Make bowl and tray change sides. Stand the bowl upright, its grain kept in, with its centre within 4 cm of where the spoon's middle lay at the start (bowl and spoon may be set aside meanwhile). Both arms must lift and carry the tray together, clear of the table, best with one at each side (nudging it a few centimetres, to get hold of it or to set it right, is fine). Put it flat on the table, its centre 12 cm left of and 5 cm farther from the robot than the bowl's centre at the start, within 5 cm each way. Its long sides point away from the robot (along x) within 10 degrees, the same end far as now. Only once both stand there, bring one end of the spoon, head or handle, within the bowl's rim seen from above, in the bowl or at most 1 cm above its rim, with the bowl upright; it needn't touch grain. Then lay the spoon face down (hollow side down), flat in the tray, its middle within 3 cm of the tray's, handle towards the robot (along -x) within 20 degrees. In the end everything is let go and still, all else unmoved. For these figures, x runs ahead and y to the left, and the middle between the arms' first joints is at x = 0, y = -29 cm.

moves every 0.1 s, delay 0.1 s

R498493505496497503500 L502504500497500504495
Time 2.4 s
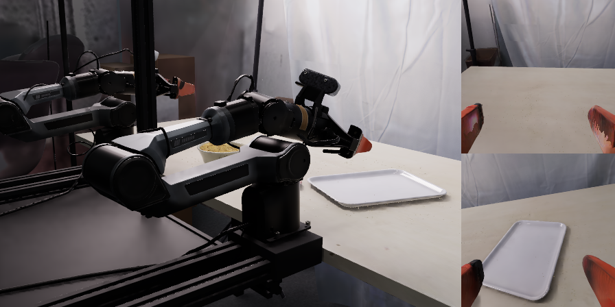C515 R553553488571531564562516423099 L465546606575514565565503424099

R495486511492493507500 L503508500493501508495
R495477521486489510489 L507515499486503516487
R494470529482485513489 L510519497481504521489
R497474532482485512489 L511520496481505521487
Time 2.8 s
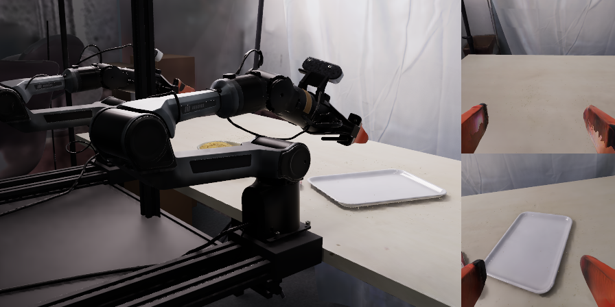C515 R552548493560546565567514427089 L467550606573532561563504423085

R498479532483486511494 L510518494482505519492
R499487542480485511489 L509516493484505516491
R500489553477483512491 L509513493486505514494
R500498565474482512487 L511514491484507514488
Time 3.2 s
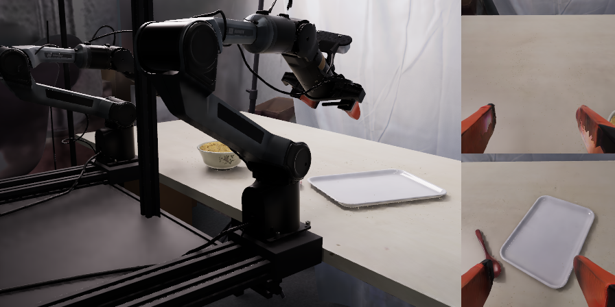C515 R551542504543565563576510436077 L469555605567554551559503419074

R500506571472481512491 L513516489482509516491
R495521573472481511487 L517518484477512518484
R491531572472481510491 L520520480474514519488
R485545567472481508489 L522520477472515519482
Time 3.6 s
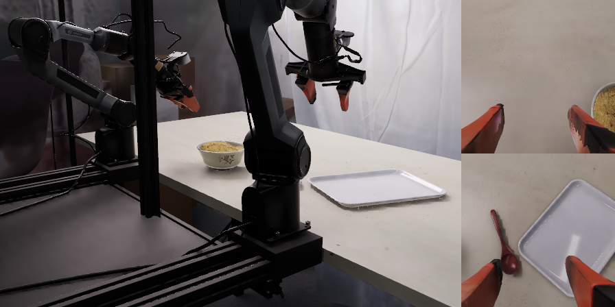C515 R551546527520587545587506451061 L473561601559575531550496414056

R482549562474481506493 L522519476471515518488
R478554553476483504490 L524517475470515515483
R476557546477484504493 L525515474469516513488
R478550534481487502493 L522512477473514509487
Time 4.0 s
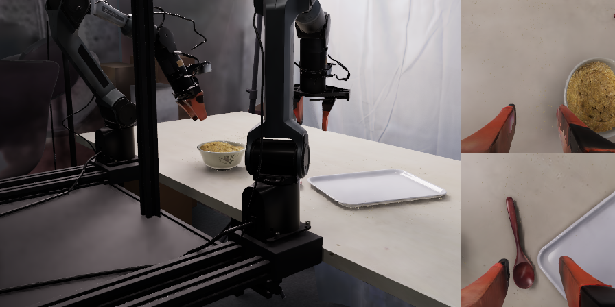C515 R545566550504598517595502469046 L481567593542590492537475411031

R482542525485489502500 L519509480477512507493
R489524513491493501500 L512505487486507504500
R496510506496496500500 L506501492492503502500
L502500495496501501500
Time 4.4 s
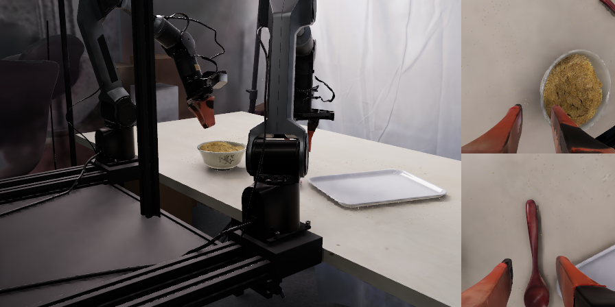C515 R540577556500600506597501478043 L486570589534590473532461413024

L501500497
L502500497
L502500497
L501500498
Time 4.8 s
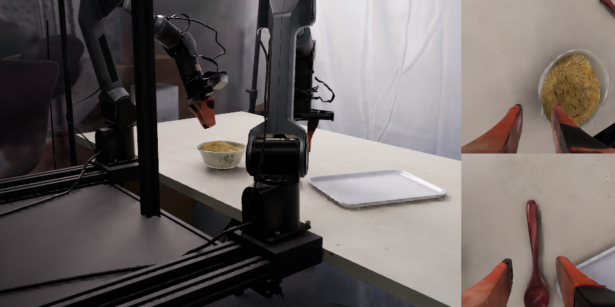C515 R540577557500600506598501478043 L486570589534590471532460414024

hold
hold
hold
hold
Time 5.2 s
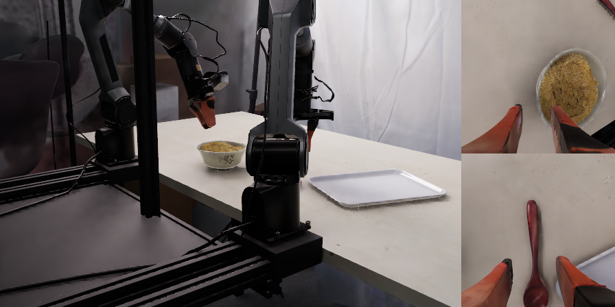C515 R540577557501600505598501479043 L486570588534589470532459414024

hold
R499516499497500500491 L504512492
R499533498494500501491 L507525485
R499543499495500501495 L510535483
R500544500 L511539486
R500534502 L509531492
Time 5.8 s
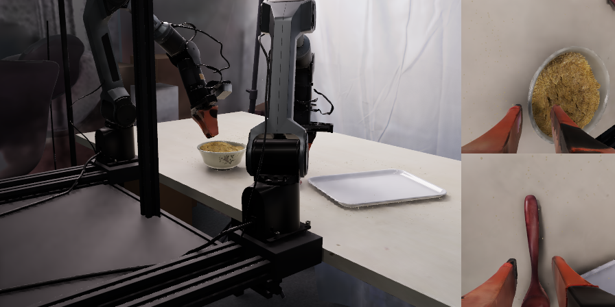C515 R540588556500600499598500480034 L489579583533589468531458415024

R499525501 L506523495
R499514500 L503513498
R499507499 L499507498
R499504498 L497505499
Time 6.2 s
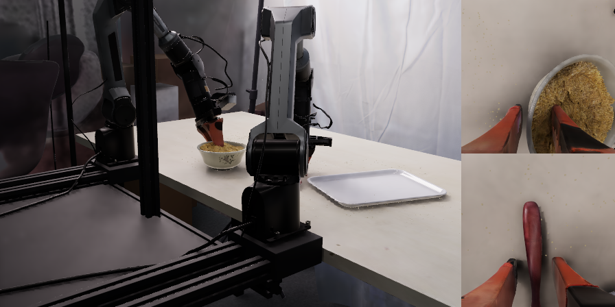C515 R540593556500600499598500480034 L491583582534589470531459414024

R499503498 L496504499
R499503498 L496504499
R499502498 L496504499
R500502499500501500466 L497503500501500500476
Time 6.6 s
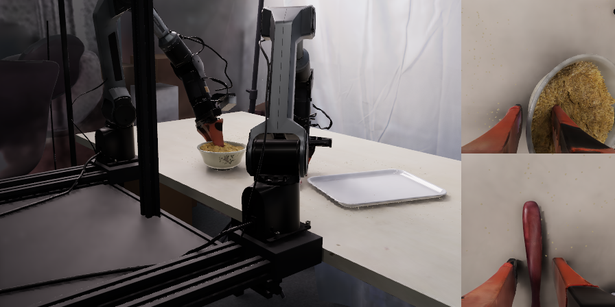C515 R540593556500600499598500480034 L491584582534589470531459414024

R500501499500501500466 L498502500500500500476
R500497499500501500481 L500497500500500500490
R500493499500501500490 L500492500
R500482499500500500490 L500481499
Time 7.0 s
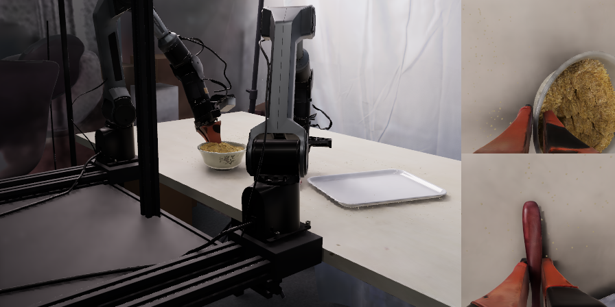C515 R540594556500600500598500480011 L490584582534589471532460414005

R500472498500500500490 L500470499
R500474499 L502472499
R501480502 L505479500
R501488503 L505486501
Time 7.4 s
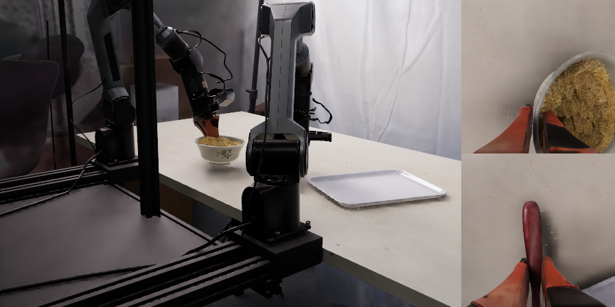C515 R539589555500600499598500480011 L489580581531590470532460414005

R502490503 L506488501
R502491503 L506488501500500497496
R502491503 L507488501500500497496
R502492503 L506491501
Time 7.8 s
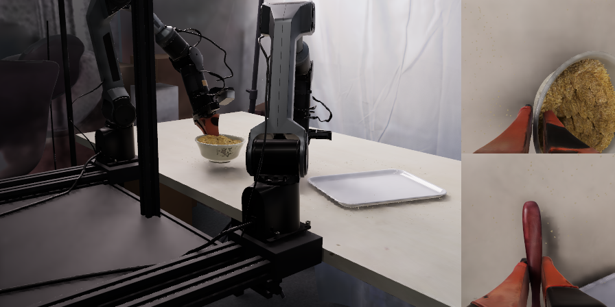C515 R539588555500600499598500480011 L490579581532590470531460414005

R501494502 L503494501
R501497501 L501498500
hold
hold
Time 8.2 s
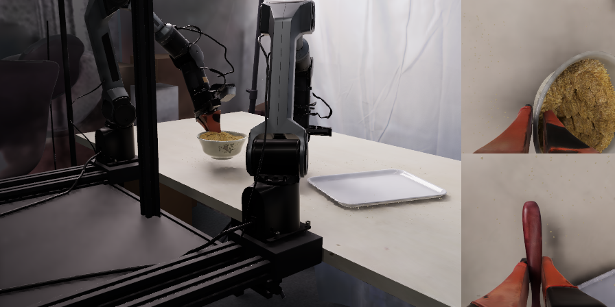C515 R539587556500600500598500480011 L490577581533589470530460414005

hold
R509501489499497500490 L508500501
R518501479499494500490 L515500500
R531503461499489500490 L524501500500501500496
R540505450499485500490 L529503500
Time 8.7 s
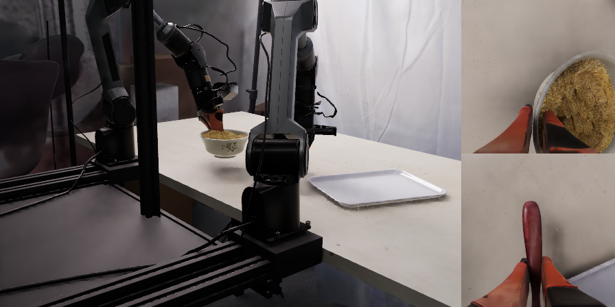C515 R544586550499600499599500484011 L494576581533589469529459413005

R546506443500481499490 L533504501500501500496
R549505440500479499490 L534504502
R549505439500479499490 L535504502500501500496
R549505438500478499491 L535504501
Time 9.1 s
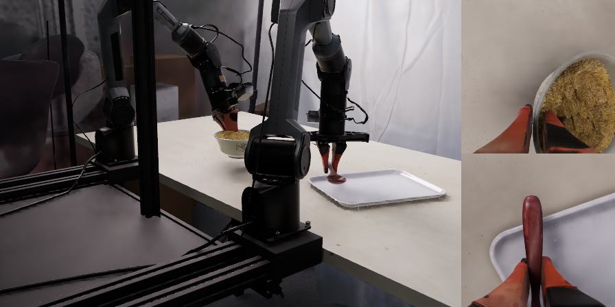C515 R560586530499600498600501503007 L504577581532589468527459413005

R549505437500478499494 L535504501500501500496
R550505437500478499494 L534504501
R550504437500478499494 L533504501501502500496
R549504437500477499494 L532504500
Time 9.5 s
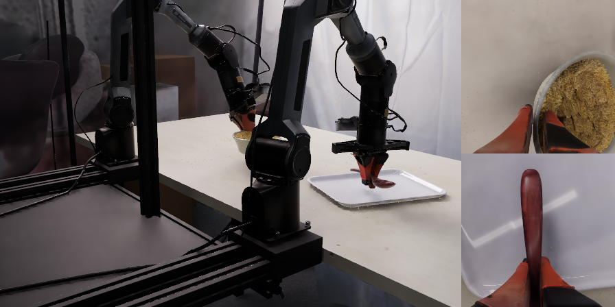C515 R577586509499600499597501524007 L516577581533589468526459413005

R548504437499477499494 L531505499500502501496
R547505437499477500494 L530507499500502501496
R541510445499480500494 L523513500
R537515454499482500494 L517518500
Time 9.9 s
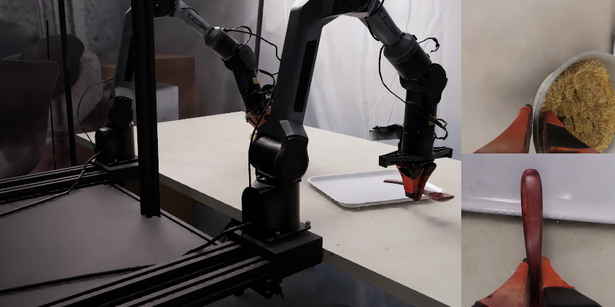C515 R592586488501600500589500545007 L526578581532589467524459412005

R522522472499488501494 L510519500
R511527487499492501494 L507518500
R504521497500496500494 L506511501
R501514500 L505507501
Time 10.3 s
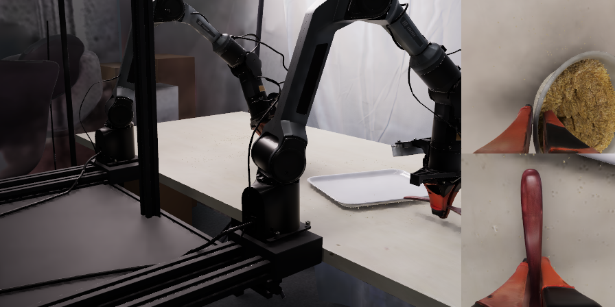C515 R598591481500600499585500553007 L527583580530589466525459412005

R498509501 L503504501
R495509500 L502504501
R495509500 L501504500
R495507500 L501504500
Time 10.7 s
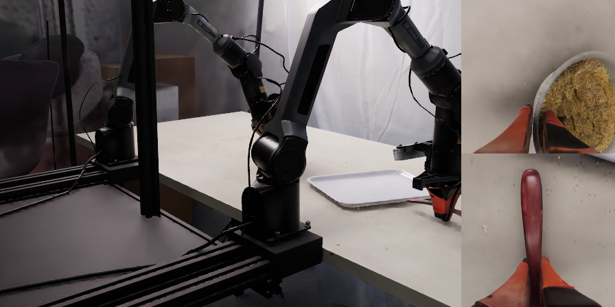C515 R598592481501600500584500554007 L527583581530589467524459412005

R496505500 L501504500
R498502500 L500503500
L499503500
hold
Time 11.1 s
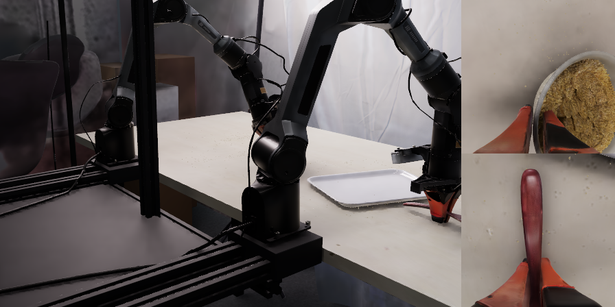C515 R597593481500600499584501554007 L528584581531589467524459412005

hold
hold
hold
R500497500500500500524 L499496501500501500516
R500493500500500500524 L497493502500501500516
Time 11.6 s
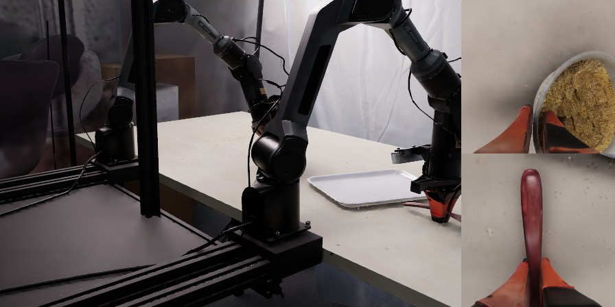C515 R597593481500600499584501554013 L528584581531589467524459412008

R499479501500502501517 L495487505500501500512
R499466502501504501500 L493482507
R495463505503515502500 L490475511
R491466508506526503500 L487470515
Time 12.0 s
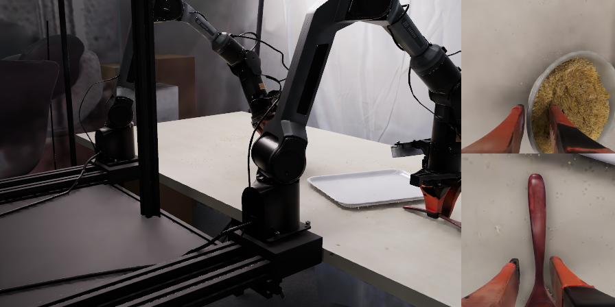C515 R596588481498600499586502552030 L527579581532588466523458412020

R487477511508535505500 L498467508502499500500
R486483511509539506500 L509466501502498499500
R485488511509540507500 L526476490503497498500
R483490510509540508500 L536486481503498497500
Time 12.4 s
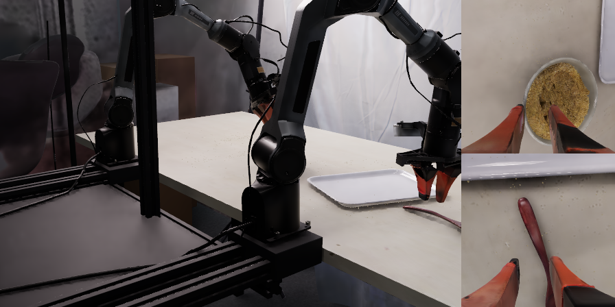C515 R593583485495599509599504516030 L530568582536588468524458412020

R482491510509540508500 L542497476503498497506
R482491510509541508500 L544506477503497498506
R484491510509541508500 L546511479504496497506
R486491510509541507500 L547512480505495496500
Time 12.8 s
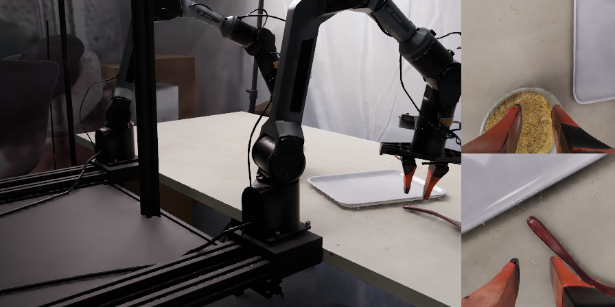C515 R586581488491597520595515474030 L544566572540587469523458412027

R488491511509541506500 L547514480505495496500
R488491511509541505500 L547515480504495496500
R489492511509541505505 L546517481504496496505
R489492510509541506505 L546518482504496496505
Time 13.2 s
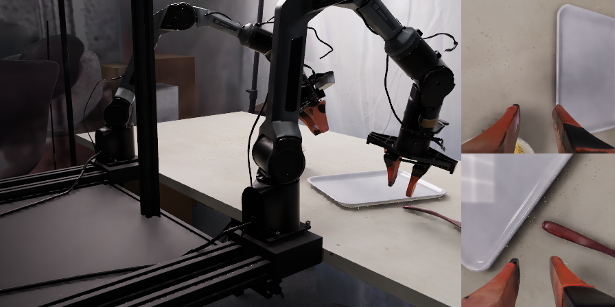C515 R580580491495595531574524437032 L559570563545585474525459412030

R490491510509540506500 L542518484504496496500
R490491511509539505500 L537518486504497496500
R492492510508533504500 L530516490504497497500
R494493508506527503500 L525514493504498497500
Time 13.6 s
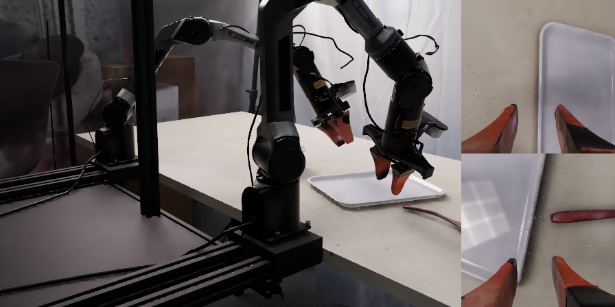C515 R576579494503592539540534415034 L571575556549584477526460412033

R498494506504516501500 L516510498503498498500
R501494503503509500500 L509507502503499499500
R502495502502504499500 L505504504
R502495502 L504504505
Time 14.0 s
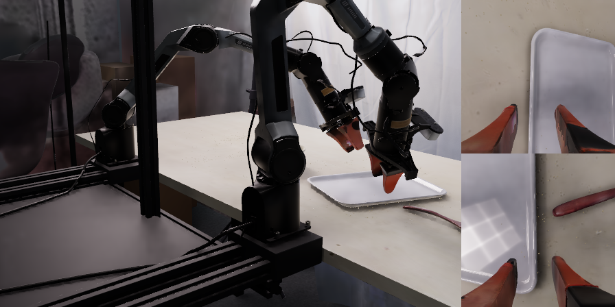C515 R575578495506591540528537411034 L574576554550583478526461412033

R502495501 L503504506
R503495501 L502505506
R502496501 L501505504
R502498501 L500503502
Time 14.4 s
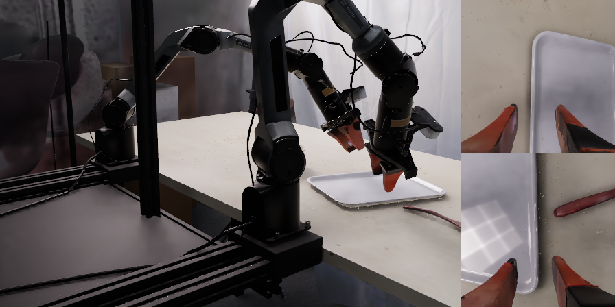C515 R575578495507591541527538411034 L575577555551584479526462411033

hold
hold
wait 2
R502515508500500500493 L508513496500500500495
R503531516500500500493 L516527491500500500495
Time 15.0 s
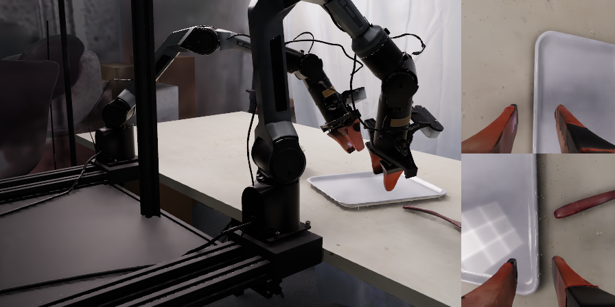C515 R576578496509591541527538411031 L576578555551584480526463411031

R503541519 L521535490
R502544517 L521537489
R501533512 L516527492
R500524508 L511517495
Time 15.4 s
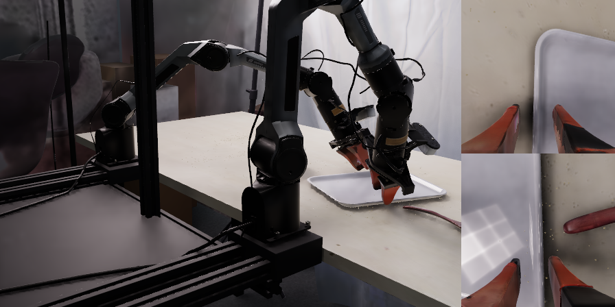C515 R578589502509590542526538411028 L582591552550584480527463411029

R498514504 L506506498
R497509501 L502503498
R496507499 L499504499
R496506499 L498504499
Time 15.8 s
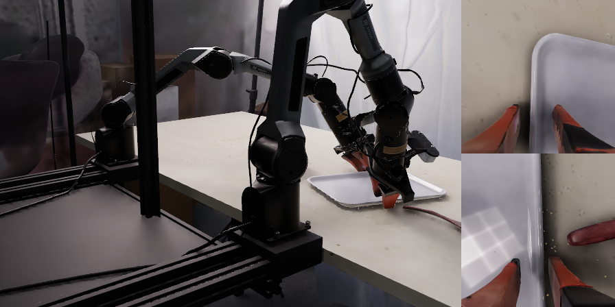C515 R579592503511590542526538411028 L584591552551583480527462411028

R495506499 L498504499
R495506499 L498504499
R496505499499499501473 L498504499500500501472
R496505499499499501473 L498503499500500501472
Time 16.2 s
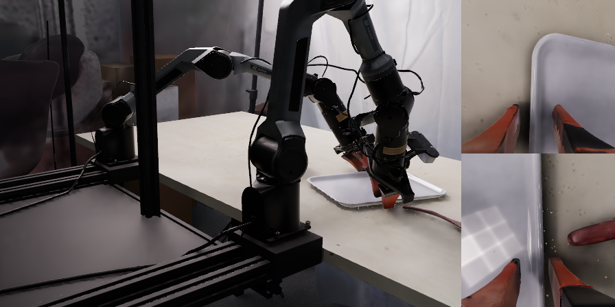C515 R578592503510591541527538411014 L584591552551584480527462411015

R498499499499500501487 L499498499500500500486
R498494500500500501491 L499493499500500500490
R499483500500500501491 L498483498500500500490
R499472500500500500491 L498472499500500500490
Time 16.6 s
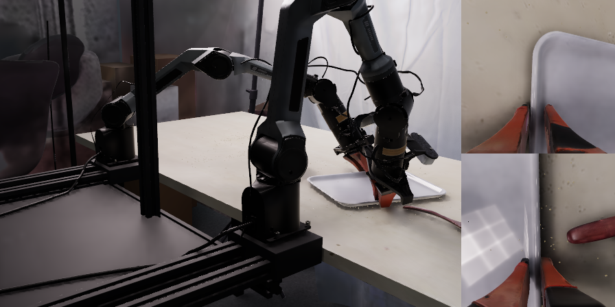C515 R578592503509591541526537411010 L583591552551584480527462411011

R500475501 L499474500
R504480503 L502477502
R506486503501499497491 L503483502
R506489503502499497491 L503485502
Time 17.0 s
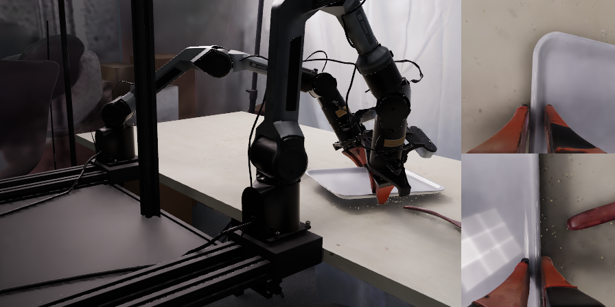C515 R576589502507592540524537410010 L582588551549585479527463411011

R506489504502499497491 L503485502
R506489504502499497491 L503485503
R505491503501499497491 L503487502
R504493502 L502491501
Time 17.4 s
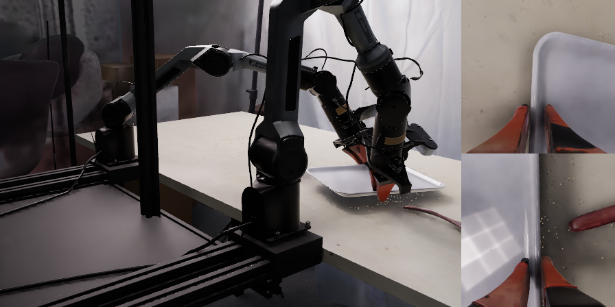C515 R577587502508591540525537411010 L583587551550584480527463411011

R503496501 L501495499
R501499501 L500498499
hold
hold
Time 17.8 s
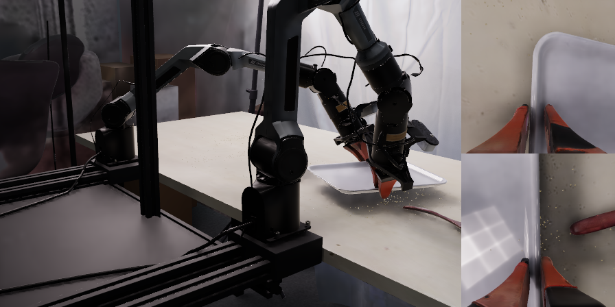C515 R578586503509591541526537411010 L583585552551584481527463411011

hold
R494490506500499500491 L491490505
R487480511500498500491 L483480510499498501490
R477466519500497500491 L470468518499497501490
R471457524500496499491 L463460523499497500490
R463458530500495500491 L454462529499496500490
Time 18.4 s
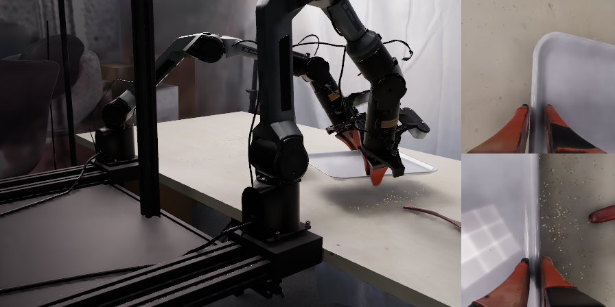C515 R571576509507591542528538412010 L576575558550584482530463412011

R458463533500495500491 L450467532500495499490
R453476537500495500491 L445480536500495499490
R450485539499495500491 L442490537500495499490
R449494540499495500491 L441499539500495499490
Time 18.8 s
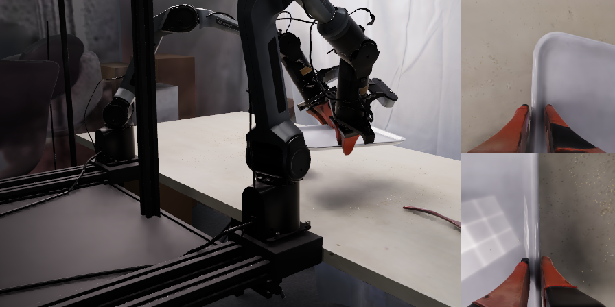C515 R556566521504591542534538414010 L557565570551585485536463414011

R450498541500495500491 L442502539500495499490
R451500543501494499491 L442503540501495499490
R451501545501494499491 L442504541501494499490
R451502546501494499491 L441504542501494499490
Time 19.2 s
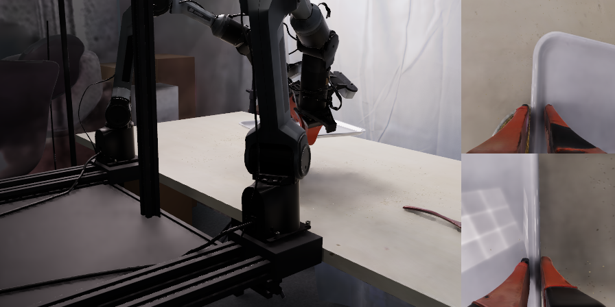C515 R539565535501591542539538416010 L537564584552585488542463417011

R451502546500494499491 L441505542501494499490
R450503546500494499491 L440505542501494499490
R450503546500494499491 L440505541501494499490
R448503545500495500491 L439505540501495500490
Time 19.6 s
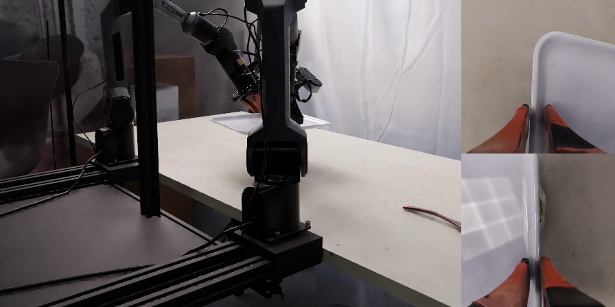C515 R523564550499591542546537420010 L517564599554584493547462420011

R448504544500495500491 L438506540500495501490
R448504543500495500491 L438506538500495501490
R448504543500495500491 L438506537499495501490
R449511542499495500491 L439514536499495501490
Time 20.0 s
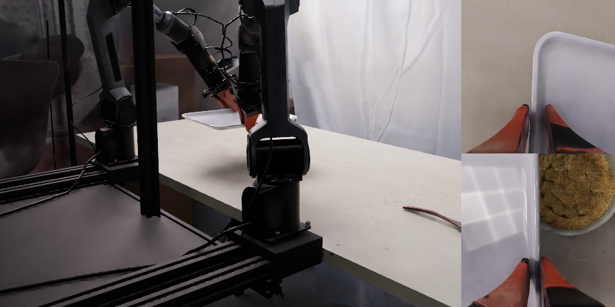C515 R507565565496590543552538423010 L497563613555584497553463423011

R450518541499495500491 L440521534499496501490
R463539531499496500491 L456541523499497500490
R476557520 L472558513
R490565510 L487566504
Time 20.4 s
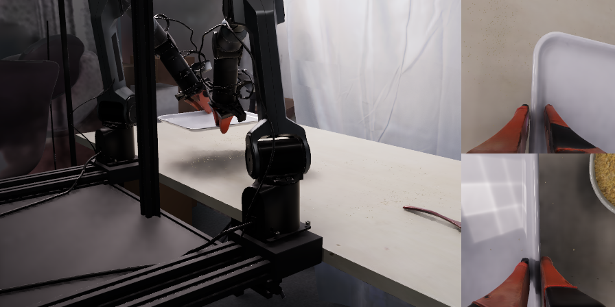C515 R494571576494591542556538426010 L482570623555584501557463426011

R497565505 L494564501
R500552501 L497551499
R501542498 L498540498
R501526498 L497525497
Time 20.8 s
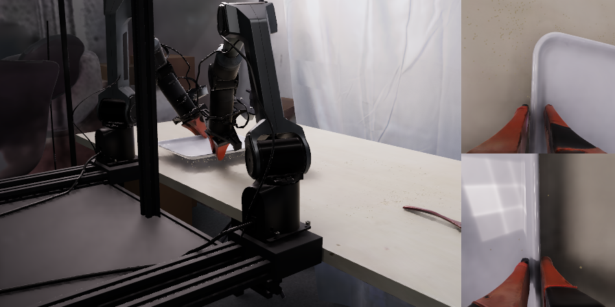C515 R493589578494591542555538426010 L481588625556583501556463426011

R501517497 L497516496
R501511497 L496511495498500502490
R501509497 L496510495498500502490
R501509496 L496510495497500502490
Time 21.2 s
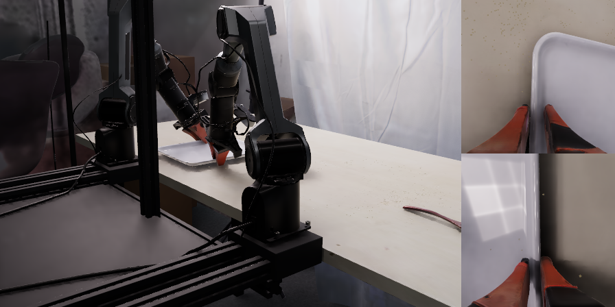C515 R493591578494590542555538426010 L481590625556583501556463425011

R501509496 L496510495497499502490
R501508497 L496508496
R501506498 L497505497
R501504499 L497504498
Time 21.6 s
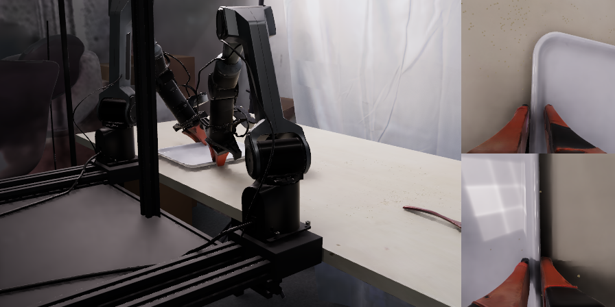C515 R492592577494591542555538426010 L481591625556583500556463426011

R501504499 L498504498
R501503499 L498503498
R500503499 L498502498
R500503499 L498502498
